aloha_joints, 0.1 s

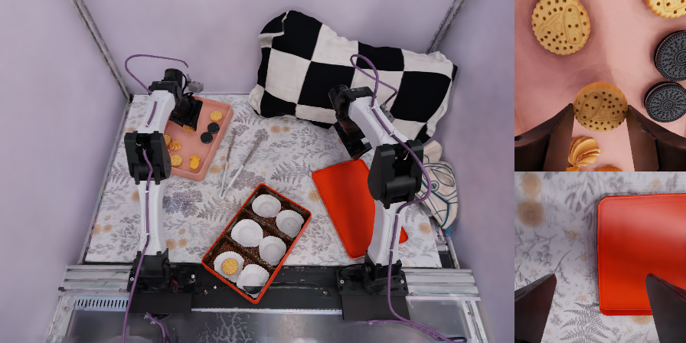R joints 11 120 106 -73 30 82, 413 -281 122, 14 -48 -87, -95 -30 1, 89. L joints 0 146 136 -57 10 19, 554 287 60, 38 -16 -91, -36 -93 1, 48. Camera -180 6 971, 50 2 -86, 1 -100 -2
[-0.004, 2.553, 2.371, -0.999, 0.171, 0.323, 0.54, 0.184, 2.090, 1.844, -1.276, 0.518, 1.433, 1.00]

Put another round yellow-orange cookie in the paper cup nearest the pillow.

[-0.021, 2.501, 2.501, -1.152, 0.164, 0.308, 0.40, 0.184, 2.090, 1.844, -1.276, 0.518, 1.433, 1.00]
